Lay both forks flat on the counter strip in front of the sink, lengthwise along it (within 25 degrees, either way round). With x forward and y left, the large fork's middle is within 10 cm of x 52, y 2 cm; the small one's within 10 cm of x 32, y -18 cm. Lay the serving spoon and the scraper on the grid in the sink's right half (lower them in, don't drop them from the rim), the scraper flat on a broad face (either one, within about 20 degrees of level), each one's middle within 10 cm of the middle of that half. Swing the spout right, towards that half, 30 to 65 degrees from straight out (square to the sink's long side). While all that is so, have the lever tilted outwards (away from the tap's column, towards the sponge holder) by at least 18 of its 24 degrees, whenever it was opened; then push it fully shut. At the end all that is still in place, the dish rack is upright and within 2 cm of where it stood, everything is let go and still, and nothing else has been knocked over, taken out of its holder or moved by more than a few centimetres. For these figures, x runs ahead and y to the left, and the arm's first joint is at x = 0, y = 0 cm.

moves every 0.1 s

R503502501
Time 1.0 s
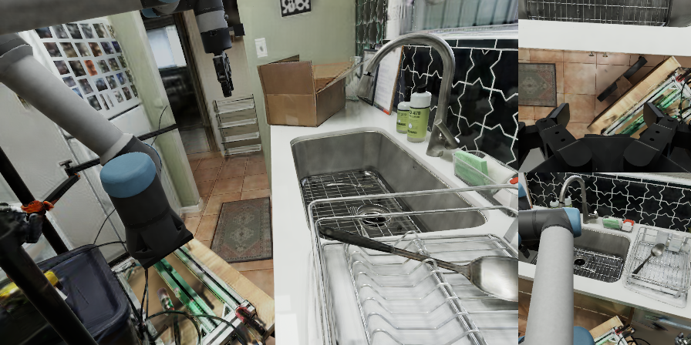C526 R473530440503600501502501400085

R511506503500500499500
R523513507500500498500
R534522510499501496500
R542531513499501496500
R548539514499501495500
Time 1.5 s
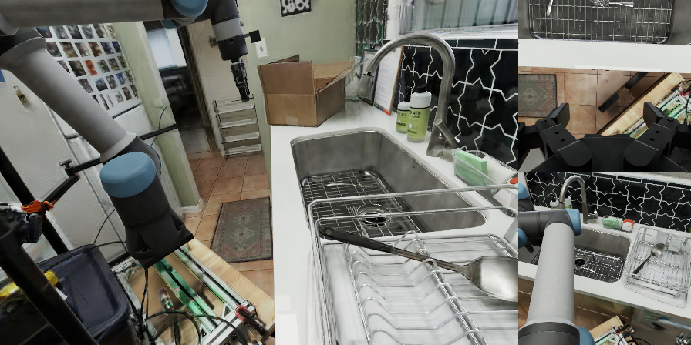C526 R487538445509600501501501400085

R552545516499500495500
R553551516499501494500
R551556516499501493500
R547560515499502493500
R542562514499501493500
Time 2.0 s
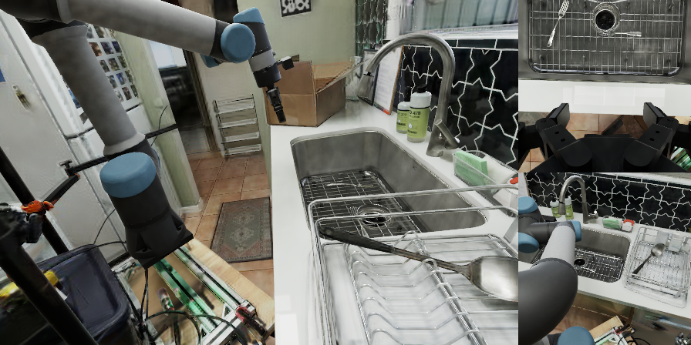C526 R511560452520598500499500400085

R537561513499502493500
R531560511500501493500
R525557509500502494500
R518552506500501495500
R513545504499501496500
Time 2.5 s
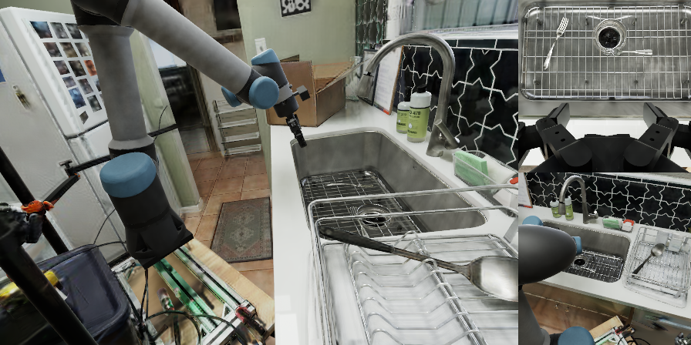C526 R525584457531595499497500400085

R508538502499501496500
R504530501
R500520500
R498510500
R497505499
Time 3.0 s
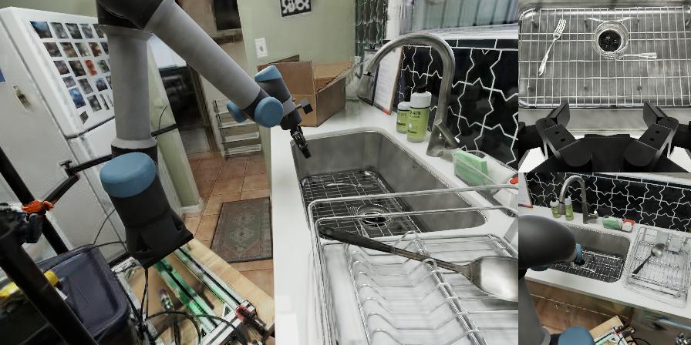C526 R527593457534594499496500400085

R497503499
R497503499
R497503499
R497503499
R498502500
R499502500
hold
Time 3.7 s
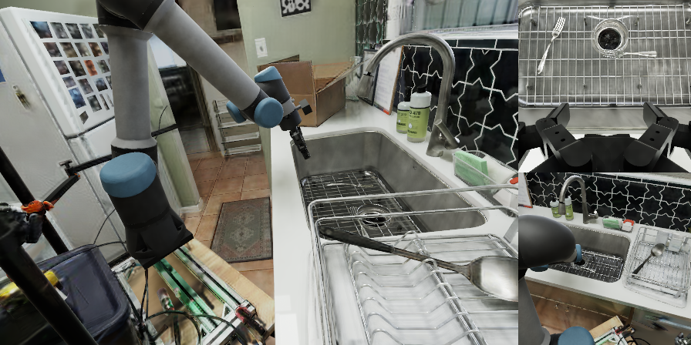C526 R526594457534594498496500400085

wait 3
R503501502
R510504507501501501500
R522508515502503502500
R533514523502505504500
R542520530503506505500
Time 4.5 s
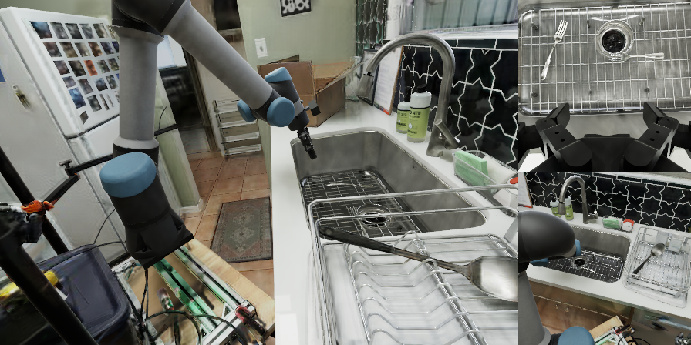C526 R535598463530595499492501400085

R548526535503507507500
R552533540503508508500
R553539543503509509500
R552545544503509508500
R548549543503510509500
